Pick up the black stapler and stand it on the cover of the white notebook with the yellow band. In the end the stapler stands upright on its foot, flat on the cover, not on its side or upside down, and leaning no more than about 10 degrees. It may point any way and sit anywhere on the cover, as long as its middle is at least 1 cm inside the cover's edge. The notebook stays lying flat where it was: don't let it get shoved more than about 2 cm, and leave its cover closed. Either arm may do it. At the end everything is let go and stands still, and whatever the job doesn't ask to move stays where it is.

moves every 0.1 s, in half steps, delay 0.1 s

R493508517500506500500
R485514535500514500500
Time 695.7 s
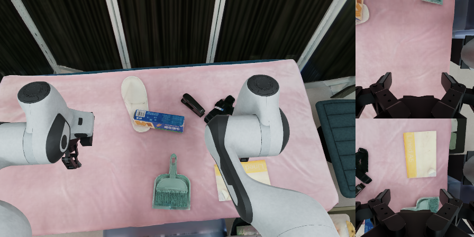C564 R545730342501600497503497400085e550641227 L422731336502600495505494400085e424641221

R475526560500522500493
R465536579500526500493
R460544591500526500495
R460548597498528500495
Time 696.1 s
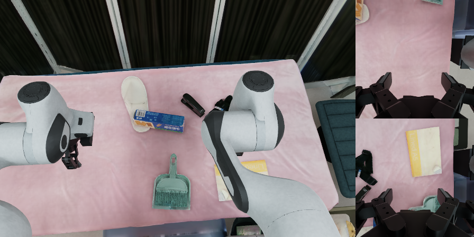C564 R543732348501600498494498400078e549639233 L422731336502600495505494400085e424641221

R460548599498528500495
R460548601498528502500
R469538580498522502500
R469538580500522502500
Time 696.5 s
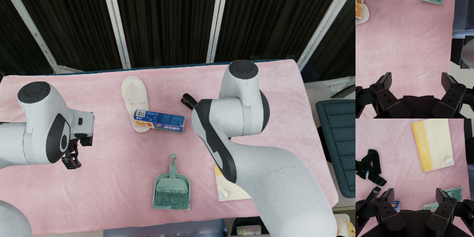C564 R537738360501600498483498402073e547635248 L422731336502600495505494400085e424641221

R469540584500524502500
R462542591502526502500
R468536574500522502500
R468542576500522502491
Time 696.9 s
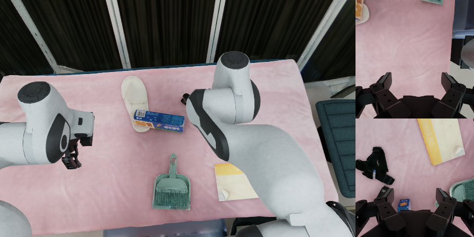C564 R533742370501600498473499404073e546634261 L422731336502600495505494400085e424641221

R467546582500524502491
R465548589500526500494
R472542574500520500500
R472546578500520500500
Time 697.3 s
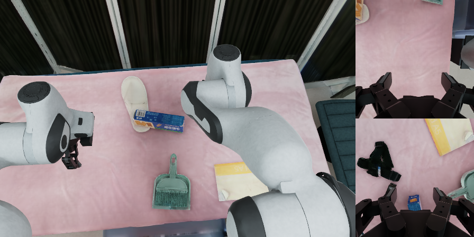C564 R529747380500600498463498407064e545635273 L422731336502600495505494400085e424641221

R473550582502522498500
R471554590502526498500
R476546574502520498500
R474552574500520498500
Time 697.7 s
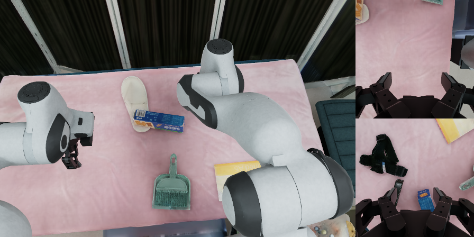C564 R525753389499600498454498411064e545638284 L422731336502600495505494400085e424641221

R472556578500522498500
R467562586502524496500
R470552572502518496500
R472558568502518498500
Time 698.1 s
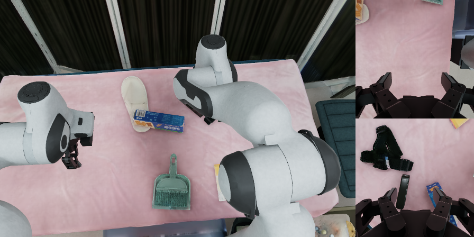C564 R522759398499600498445498417064e544642295 L422731336502600495505494400085e424641221

R477560562502518498500
R481558561502520498500
R483554557502518496500
R486548551502514496500
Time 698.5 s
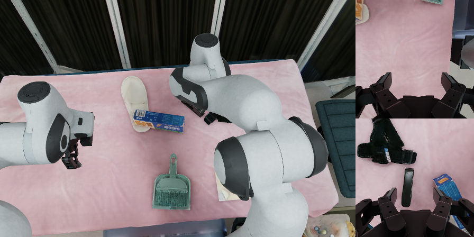C564 R518766405499600498438498421064e543647304 L422731336502600495505494400085e424641221

R491536539502510496500
R491530533504510496500
R496526528504510496500
R496526526504510496500
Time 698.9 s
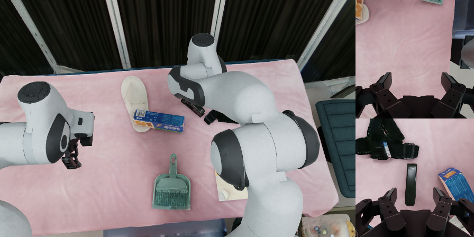C564 R516770409499600498434498425064e542650309 L422731336502600495505494400085e424641221

R496526524502508496500
R496526524502508496500
R496528526502508496500
R496526524504508498500
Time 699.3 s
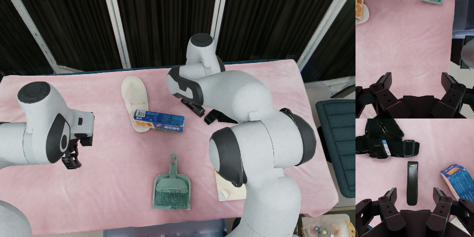C564 R516772411499600498432498427064e541652311 L422731336502600495505494400085e424641221

R498522520504506498500
R499516516504504496500
R499512512
R499510512
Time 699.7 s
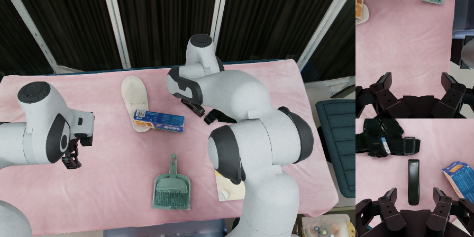C564 R515774412499600499430498428064e541653313 L422731336502600495505494400085e424641221

R499508510
R502508506
R502506504
hold
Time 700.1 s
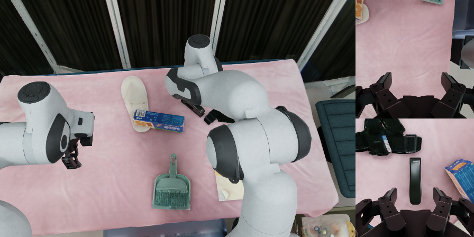C564 R515775414500600500430500429064e540654313 L422731336502600495505494400085e424641221

hold
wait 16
R500518494
R503538492
R503568490
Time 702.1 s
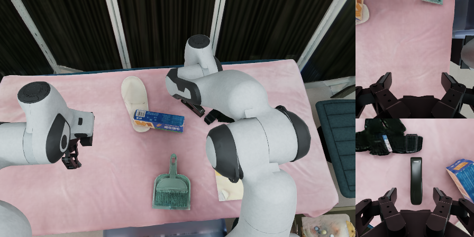C564 R515776414500600500430500429064e540655314 L422731336502600495505494400085e424641221

R503594492
R502588494
R502576498
R502560502
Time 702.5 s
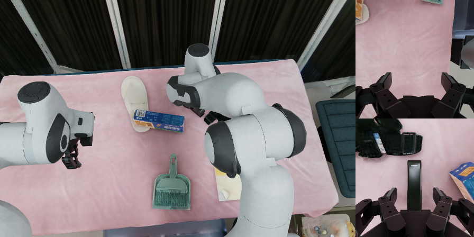C564 R515786412500600499430500429064e540658317 L422731336502600495505494400085e424641221

R502538504502500500490
R502522506502500500490
R502512506502500500485
R502506506502500500491
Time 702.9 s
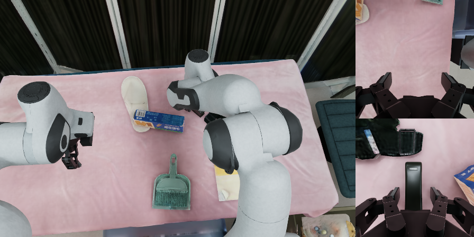C564 R515792412500600499430500429052e539660320 L422731336502600495505494400085e424641221

R502506506502500500484
R502506506502500500490
R502506506502500500460
R502508504500500500465
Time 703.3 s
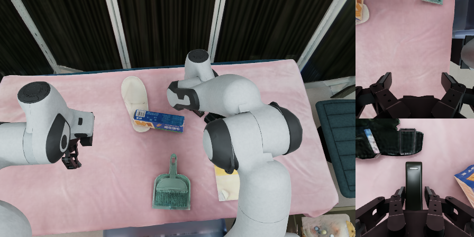C564 R515792412500600500430500429033e539660320 L422731336502600495505494400085e424641221

R500492502500500500468
R500476502500500500473
R502442498500500500474
R504408494500500500474
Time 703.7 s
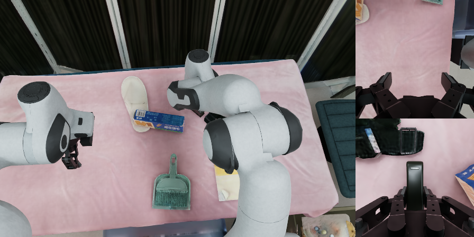C564 R516792413500600500430500429026e539660319 L422731336502600495505494400085e424641221

R509392483
R517388467
R515414461
R513446459494500502490
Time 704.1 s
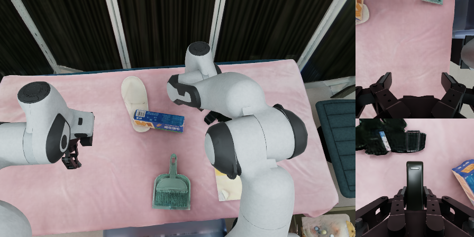C564 R516781414501600503430502429026e540656316 L422731336502600495505494400085e424641221

R509470463492500501490
R507484466492500501490
R504488470492500501490
R504486474494500503490
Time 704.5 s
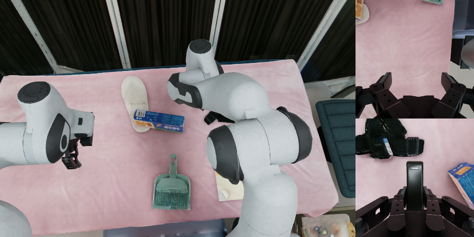C564 R517777412501600502430503429026e540653312 L422731336502600495505494400085e424641221

R502484480
R501484486
R501488490
R498494496
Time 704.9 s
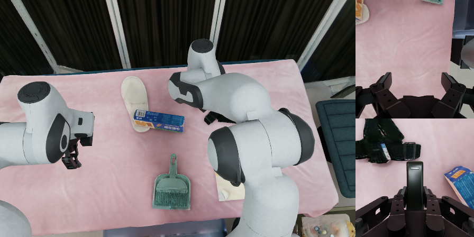C564 R518776410500600500429500429026e541652311 L422731336502600495505494400085e424641221

R496500498
R496504502
R496506502
R498504504
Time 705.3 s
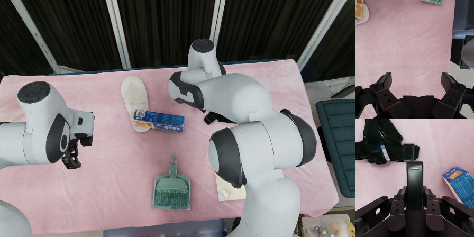C564 R518775409500600500430500429026e541651310 L422731336502600495505494400085e424641221

R500504506
R500504506
R500504506
R500504506
R498504506
R498504506
R498504506
R498502506
R500502506
R500500506
R500500506
R500500506
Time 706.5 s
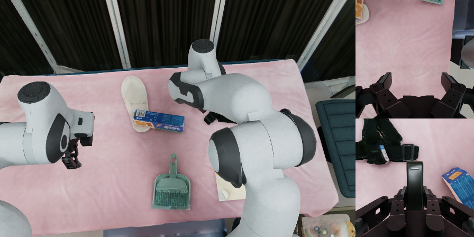C564 R518776409500600499430499429026e541651310 L422731336502600495505495400085e424641221

R500500504
hold
hold
hold
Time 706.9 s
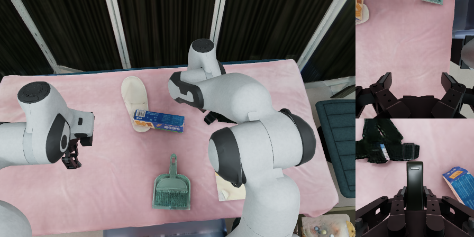C564 R518776409500600500430500429026e541651310 L422731336502600495505495400085e424641221

hold
R512500481
R525500460
R541500435
R553496412
R559490394
R548484410
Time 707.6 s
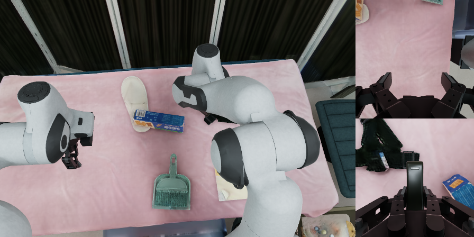C564 R522778405499600499430499429026e542650308 L422731336502600495505495400085e424641221

R546480405
R548480402
R555484394
R548484408
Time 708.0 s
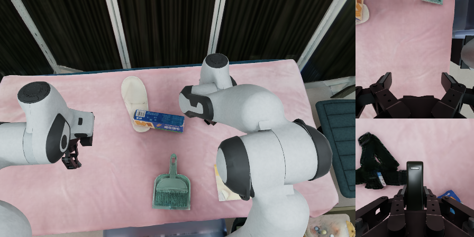C564 R528777394499600499430499429026e544645301 L422731336502600495505495400085e424641221

R550486404
R550486402
R555486394
R546486409
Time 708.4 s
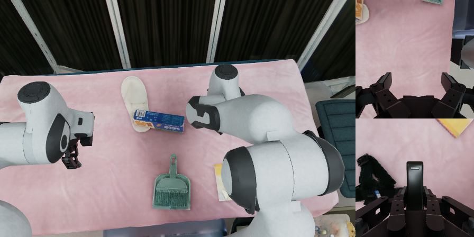C564 R535777384499600499430499429026e546641294 L422731336502600495505495400085e424641221

R548486406
R548484404
R553486396
R544486409
